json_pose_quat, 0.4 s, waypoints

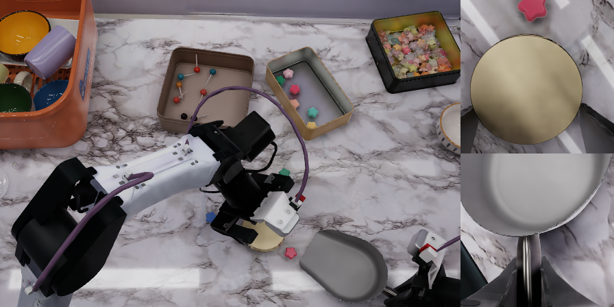R 130 -286 30, 29 76 -58, 81 -52 -28, 15. L 250 -50 34, -37 -55 -74, -84 55 1, 82. Camera -5 -1 849, 44 1 -90, 4 -100 1
{"right": {"position": [0.130, -0.286, 0.030], "rotation": [0.323, -0.807, -0.371, -0.326], "gripper": 0.015}, "left": {"position": [0.250, -0.050, 0.034], "rotation": [0.317, 0.445, -0.821, 0.165], "gripper": 0.082}}

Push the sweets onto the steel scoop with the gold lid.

{"right": {"position": [0.120, -0.276, 0.034], "rotation": [0.357, -0.807, -0.351, -0.314], "gripper": 0.012}, "left": {"position": [0.248, -0.051, 0.027], "rotation": [0.314, 0.447, -0.822, 0.161], "gripper": 0.042}}
